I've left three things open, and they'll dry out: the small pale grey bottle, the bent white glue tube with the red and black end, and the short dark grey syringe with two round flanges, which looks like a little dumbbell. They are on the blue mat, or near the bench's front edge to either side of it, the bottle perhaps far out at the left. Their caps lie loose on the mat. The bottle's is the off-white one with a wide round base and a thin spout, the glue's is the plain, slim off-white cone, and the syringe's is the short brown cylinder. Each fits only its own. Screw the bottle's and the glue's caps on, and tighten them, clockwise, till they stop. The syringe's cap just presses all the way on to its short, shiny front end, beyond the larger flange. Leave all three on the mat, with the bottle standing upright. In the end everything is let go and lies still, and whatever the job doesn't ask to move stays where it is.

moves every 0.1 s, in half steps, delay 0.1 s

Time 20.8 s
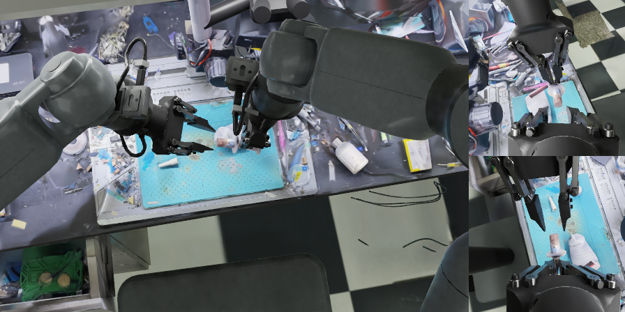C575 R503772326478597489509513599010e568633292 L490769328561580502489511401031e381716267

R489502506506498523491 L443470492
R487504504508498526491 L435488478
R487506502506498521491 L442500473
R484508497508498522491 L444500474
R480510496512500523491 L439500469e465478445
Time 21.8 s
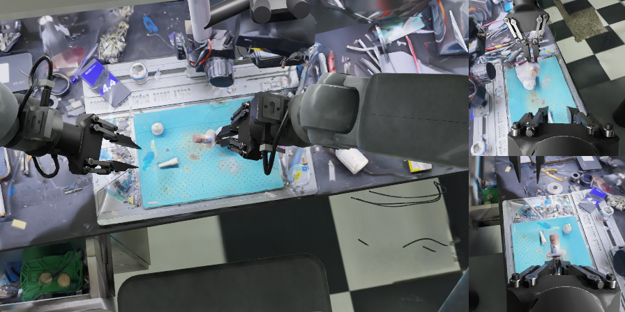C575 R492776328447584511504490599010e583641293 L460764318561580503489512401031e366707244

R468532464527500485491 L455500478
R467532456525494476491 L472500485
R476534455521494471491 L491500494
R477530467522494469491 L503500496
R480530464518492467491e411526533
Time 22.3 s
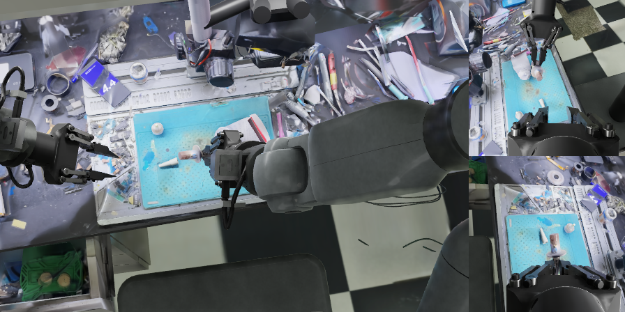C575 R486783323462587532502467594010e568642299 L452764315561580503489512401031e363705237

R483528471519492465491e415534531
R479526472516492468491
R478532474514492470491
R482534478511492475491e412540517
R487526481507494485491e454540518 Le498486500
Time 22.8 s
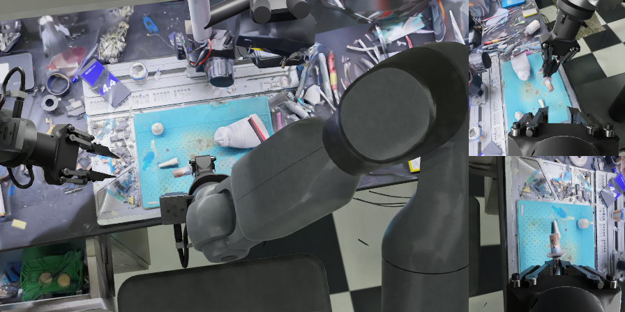C575 R484789319486589544487454588010e545647304 L452764315561579503489512401031e363705237

R490524486 Le498484500
R494522491
R497520493
R501518496e505528515
R501516496e510528514
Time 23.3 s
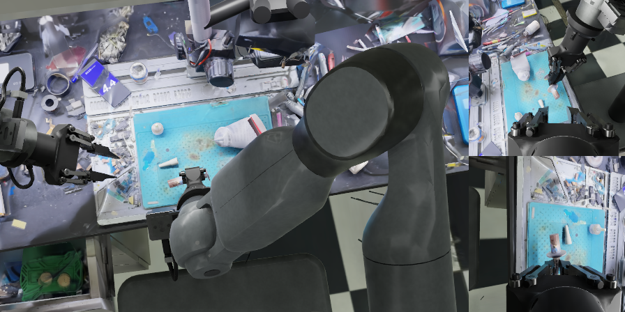C575 R482794316489588546483453587010e538654307 L452764315561579502489512401031e363704237

R499512496
R500510498
R500510500
R500512500
R502508500e507514507
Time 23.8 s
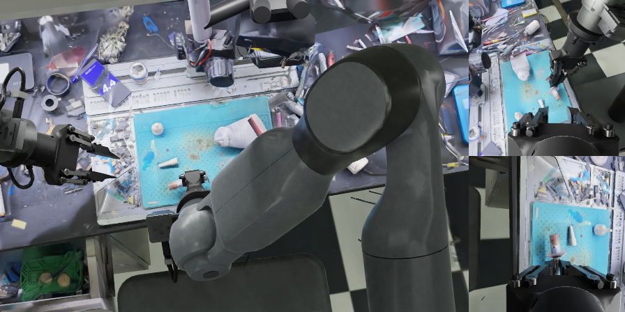C575 R481797315489588545483453587010e539658309 L452764315561579502489512401031e363703237

R502504500e509510506
Le498490500
R500500500500500500525 Le498490500
R502498502500500500525
R502498502500500500521
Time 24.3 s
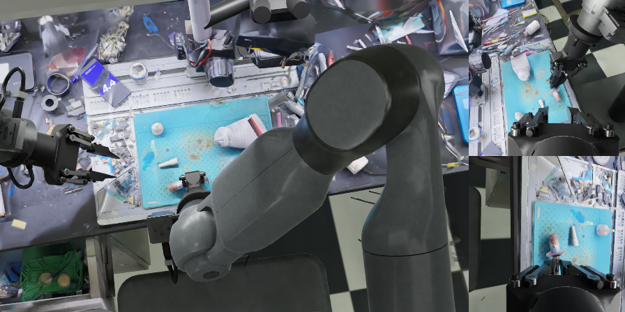C575 R481798315489588546483453587021e539660310 L452764315561579503489512401031e363702237

R502500500500500500506
hold
hold
hold
hold
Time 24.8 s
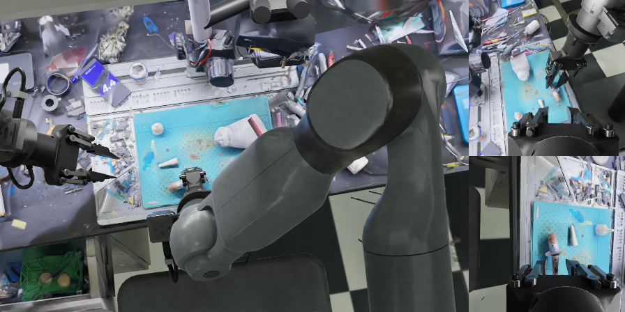C575 R481798316489588546483453587034e539660310 L452764315561579502489512401031e363702237

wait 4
R501484492 L509518508497492491492
R503466484 L520538514497482483492
R501444482 L522556514494478479494
R502432480 L526560515492480478500
R500446488 L514544511494488487500
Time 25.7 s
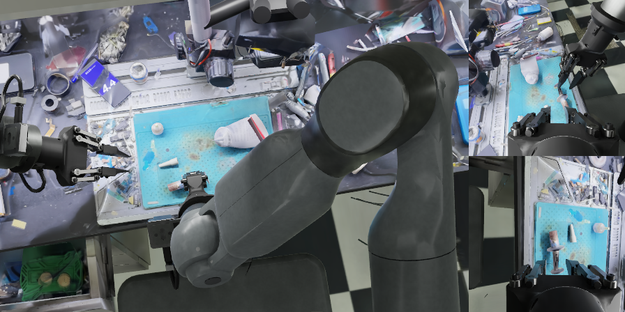C575 R483791312490589545483454587034e542655308 L457771318570571509502511401024e363705236

R513468519489498504535 L518546511495488485500
R531482544476500508535e598454477 L527552521496482479500
R533482553482506507525e566448469 L519552509494486487500
R535482563487506506508 L515550507494488489500e508534499
R538492560480502509500 L520550516497486485500e510542500
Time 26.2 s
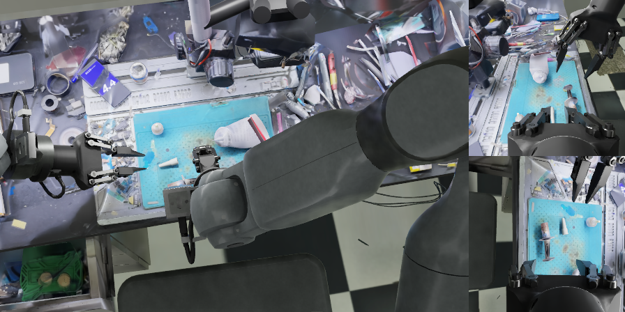C575 R488785316485594530482467593068e558644302 L462783323578561517517506402024e364712236

R544490571478506508500e560474474 L520560512495486483500
R543494567480506509500e535476476 L515546509496488487500
R537494564485504505500 L507536505497492493500
R536500551487504504500 L506526503497494495500
R523500541489502504500 L506522503497496495500
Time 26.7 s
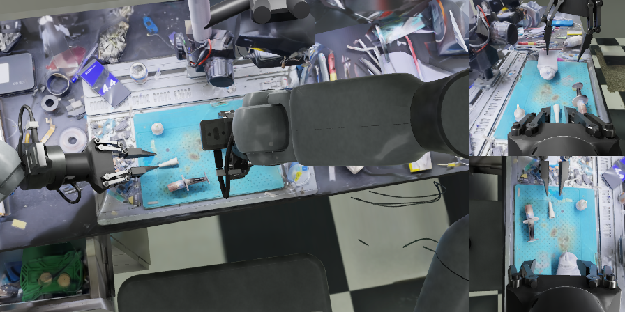C575 R496784328480597514485483597068e568641299 L466792325581553523526502403024e366718236

R519502530491502504500 L506518501499498496500
R512502523495502503500 L504514501
R509502516494502501500 L502508498
R508502514493502503500e498502502
R509502518495502503500
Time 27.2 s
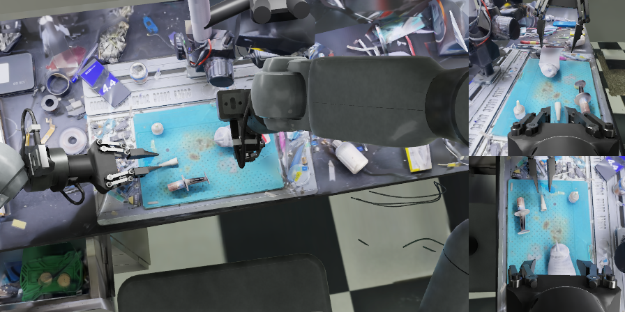C575 R499784333477597507487490599068e571642299 L466795326582552524527501404024e367720236

R510504512494500501500
R506502513
R506502513496502501500
R506502511
R506502511498500502500
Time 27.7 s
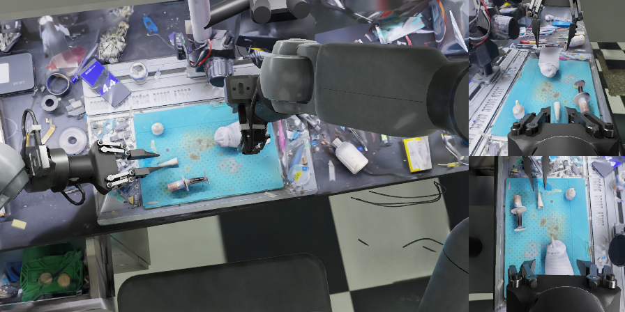C575 R501785336476597503487494599068e572643299 L466795325582552523527501404024e367720236

R503502505
R501502504
hold
hold
R496524501502502500500 L508510501498498500500
R492542501504502501500 L516518503
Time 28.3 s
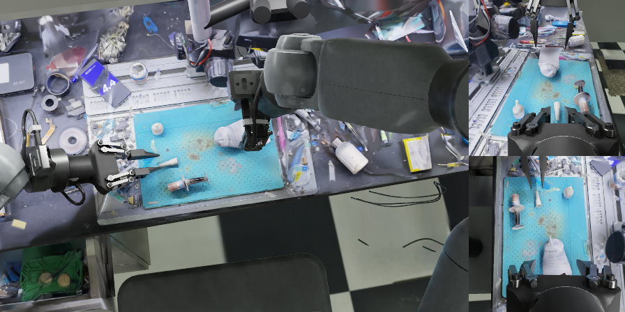C575 R502786337475597503487494599068e572644300 L467795325582552524527501404024e367720237

R491548494504500503500 L518522501
R493538493 L512518502
R495530495 L510512502
R494524499 L510510502
R493520503e504522511 L508508501
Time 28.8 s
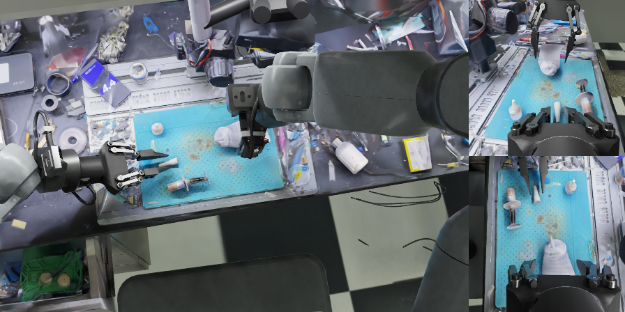C575 R500795336474596504488492599068e571650304 L470799326582551524528500404024e368723239

R494516501e506520509 L506508501
R494512501502500500500 L504506501500500500500
R495510503 L504506501
R496510501 L504506501
R496510501 L506504501
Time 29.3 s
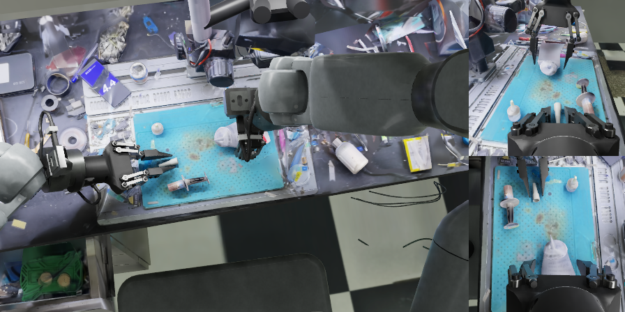C575 R499798337474596505487491599068e571653306 L472800327582551524528500404024e369724240

R495510503 L506506501
R495506503 L504506501
R496502501502500502460 L502504498500500500476
R496500501502500502460 L500502498500500500476
R498500500500500500460 L500500500500500500486
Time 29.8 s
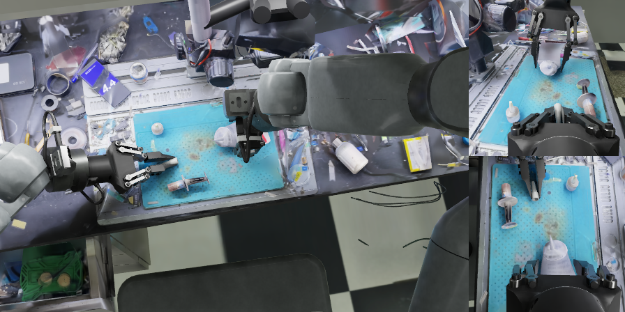C575 R499800337473596506487491599042e570654307 L473801327583551524528500404012e370725241

R498500500500500500460 L500500500500500500489
R498500500500500500460 L498500500500500500489
R498500500500500500460 L500500500500500500489
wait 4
R500498500 L500492500
R500494500 L500484500
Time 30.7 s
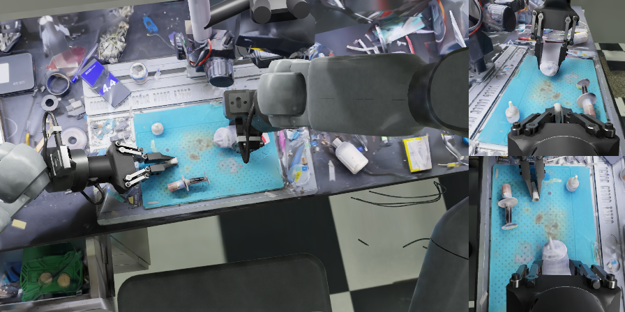C575 R499800337473596505487491599042e570654307 L473801327582551524528500404012e369724241

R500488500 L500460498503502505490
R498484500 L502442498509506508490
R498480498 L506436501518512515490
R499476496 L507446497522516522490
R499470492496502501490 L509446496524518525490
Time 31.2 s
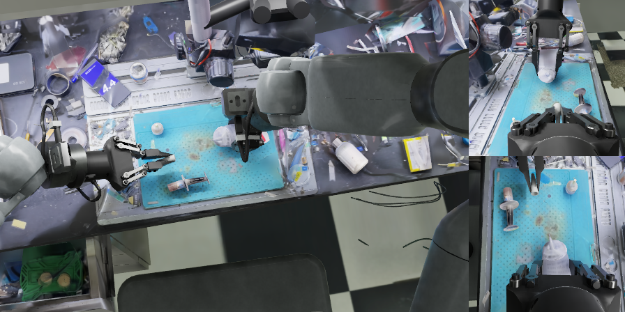C575 R499796336474596506487491599042e571652305 L473791326578558524521512403012e367719240

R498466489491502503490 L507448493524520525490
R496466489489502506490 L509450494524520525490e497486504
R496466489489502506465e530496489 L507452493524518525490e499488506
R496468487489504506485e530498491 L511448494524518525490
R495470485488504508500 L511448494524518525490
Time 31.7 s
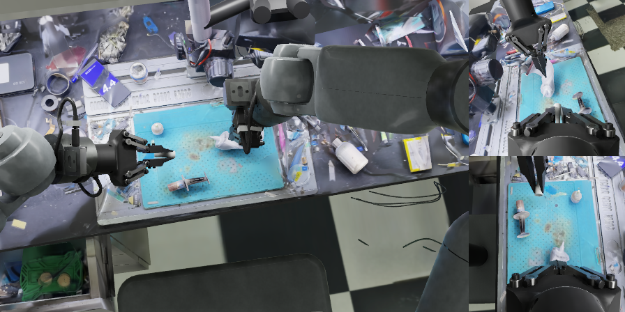C575 R498789332471596497489500599000e574650303 L473781326567570525502532405012e366715241

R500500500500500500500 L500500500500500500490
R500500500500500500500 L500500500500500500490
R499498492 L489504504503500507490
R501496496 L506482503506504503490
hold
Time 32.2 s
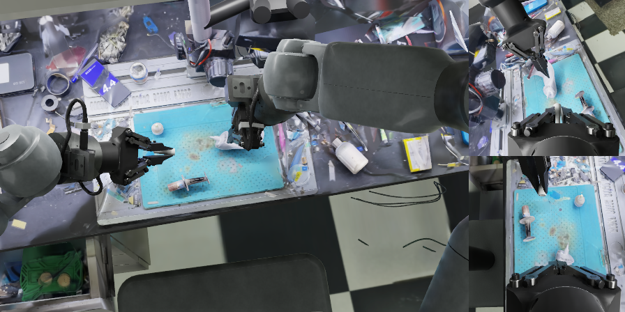C575 R497788331469595494490503599000e575650303 L473778326564572527496538408012e366713242

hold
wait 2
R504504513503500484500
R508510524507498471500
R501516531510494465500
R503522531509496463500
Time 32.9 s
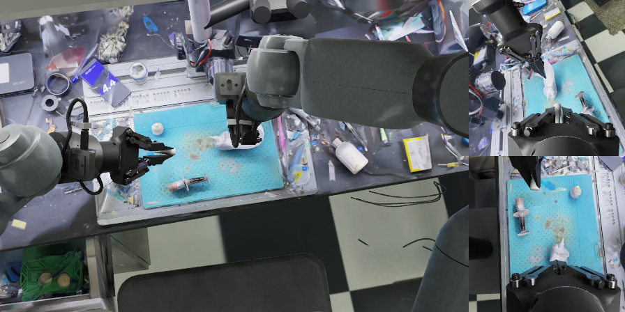C575 R499789334482598497490501600000e569649304 L474777326563573527495538408012e366713242

R499526516504498476500
R496526501501498492500
R504522491
R506516487
R508512479
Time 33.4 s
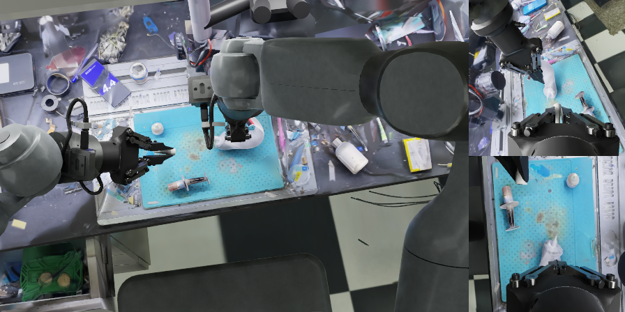C575 R499794336495600500489500599000e557649306 L474777326563573527495538408012e366713242

R508508479
R510506477
R510506477
R513508474e497490493
R513508472e497490495
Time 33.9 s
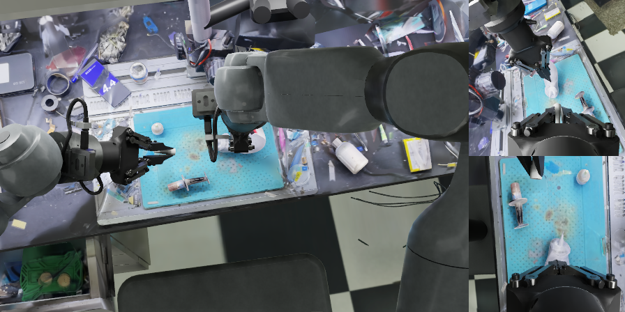C575 R500795332495600500489499599000e558649306 L474777326563573527495538408012e366713242

R513510474
R511510475
R509504481
R509498485
R503474496499502516514
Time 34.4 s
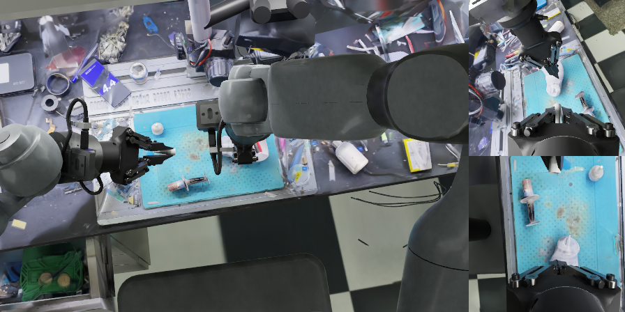C575 R502796327495600500489500599000e560648304 L474777326563573527495538408012e366713242

R497452506498504534508
R508434514497510540528
R513426519497510540522e625488451
R523440520497510540540
R535458522497510540540
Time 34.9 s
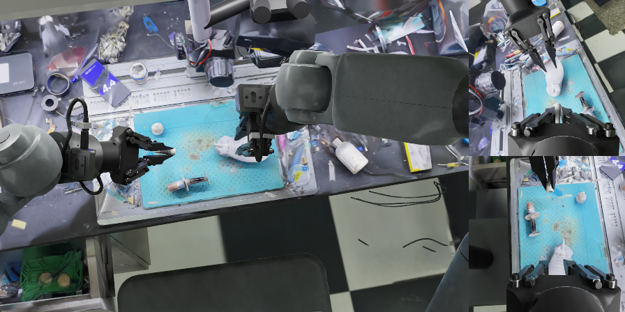C575 R501783329466594498492499600031e580645298 L474777326563573527495538408012e366713242

R528484511498508522532
R517498505499506506516
R502500500500500500505
hold
hold
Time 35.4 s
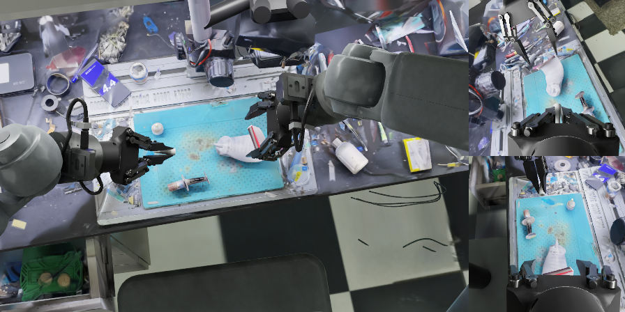C575 R505779331453588498496500600068e594648293 L474777326563573527495538408012e366713242

hold
R501520506500512498507
R502538511501524496507
R500550498498516498505
R497550491
R496534487
R495516483
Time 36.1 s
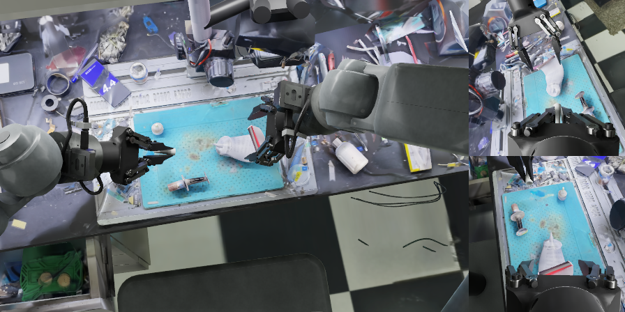C575 R506788332455589504507499600074e593652296 L474777326563573527495538408012e366713242

R494504477
R495500473e513506496
R498500475e515506495
R496498477
R498500479
